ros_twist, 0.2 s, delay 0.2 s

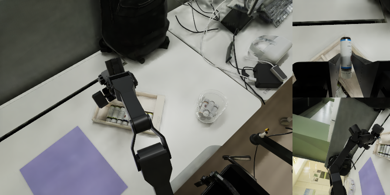R 598 -192 62, 56 -4 -83, -5 -100 1, 19. Camera 155 2 772, 39 -34 -85, -66 -75 0

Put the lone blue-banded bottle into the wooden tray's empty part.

twist: {linear: {x: 0.006, y: 0.020, z: -0.052}, angular: {x: 0.00, y: 0.00, z: 0.00}}
gripper: {position: 0.014}
